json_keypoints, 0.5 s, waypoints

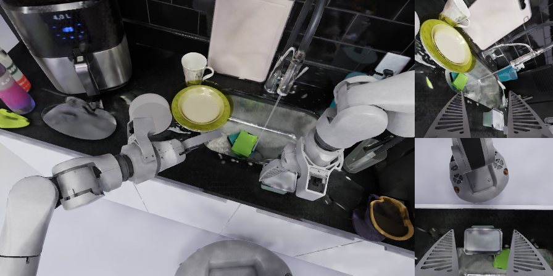R 387 -60 116, 0 0 -100, 34 94 0, 116. L 510 152 153, 48 -76 -43, -15 -55 82, 93. Camera 173 218 734, 51 -11 -86, -8 -99 8
{"right": {"points": [386.3, -60.3, 236.1, 363.8, -124.6, 116.1, 409.7, 4.0, 116.2]}, "left": {"points": [451.5, 243.7, 204.7, 501.2, 120.9, 199.7, 518.1, 183.4, 107.1]}}

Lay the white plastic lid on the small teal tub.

{"done": true}
